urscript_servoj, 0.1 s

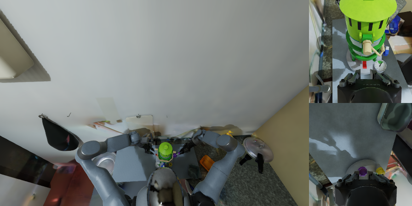R joints -121 -50 40 83 -94 -14 62, 406 -230 141, -20 65 -73, -94 9 34, 22. L joints -60 -53 108 -103 -67 10 41, 403 29 190, -10 -52 -85, -98 19 0, 28. Camera -41 38 1313, 70 -3 -72, -5 -100 -1
servoj([-2.1145, -0.8725, 0.7017, 1.4495, -1.6373, -0.2455, 1.0805]) # right
rq_move(201) # right
servoj([-1.0417, -0.9211, 1.8893, -1.8062, -1.1731, 0.1830, 0.7084]) # left
rq_move(187) # left

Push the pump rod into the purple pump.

servoj([-2.1108, -0.8713, 0.6984, 1.4468, -1.6382, -0.2490, 1.0832]) # right
rq_move(228) # right
rq_move(186) # left
